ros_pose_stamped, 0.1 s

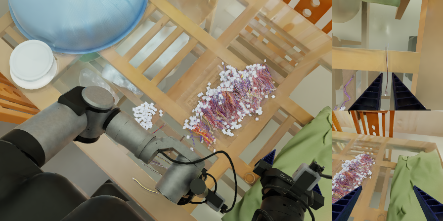R 446 -216 230, 83 13 -55, 17 -99 2, 103. L 237 -86 15, 2 -28 -96, -100 -8 0, 21. Camera 200 -2 996, 17 15 -97, 67 -74 0
right_pose: {position: {x: 0.4456, y: -0.2165, z: 0.2304}, orientation: {x: -0.875, y: -0.079, z: -0.476, w: 0.029}}
right_gripper: {position: 0.1034}
left_pose: {position: {x: 0.2373, y: -0.0857, z: 0.0148}, orientation: {x: 0.728, y: -0.671, z: 0.102, w: 0.097}}
left_gripper: {position: 0.0209}

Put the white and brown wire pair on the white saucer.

left_pose: {position: {x: 0.2373, y: -0.0844, z: 0.0106}, orientation: {x: 0.729, y: -0.671, z: 0.101, w: 0.096}}
left_gripper: {position: 0.0196}
